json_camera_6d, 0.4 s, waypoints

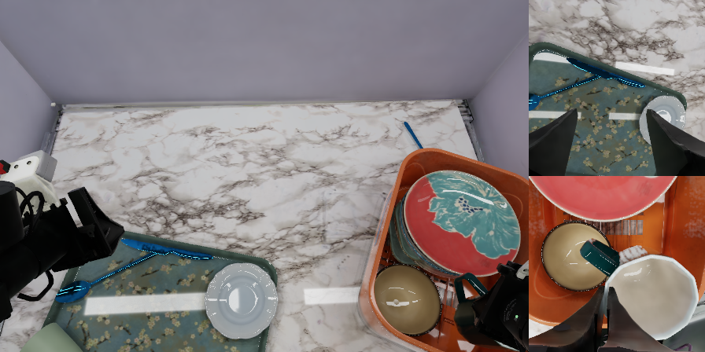R 326 191 511, 21 -10 97, 92 36 -17, 4. L -265 88 540, 8 -30 95, 95 -27 -17, 70. Camera 772, 0 -45 -89
{"right": {"position": [0.326, 0.191, 0.511], "rotation": [0.333, -0.928, -0.166, 0.918, 0.359, -0.167], "gripper": 0.004}, "left": {"position": [-0.265, 0.088, 0.540], "rotation": [-0.304, -0.914, -0.267, 0.949, -0.267, -0.169], "gripper": 0.070}}

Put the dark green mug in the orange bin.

{"right": {"position": [0.340, 0.213, 0.549], "rotation": [0.412, -0.888, -0.202, 0.866, 0.451, -0.217], "gripper": 0.000}, "left": {"position": [-0.265, 0.087, 0.540], "rotation": [-0.304, -0.914, -0.268, 0.949, -0.267, -0.169], "gripper": 0.071}}
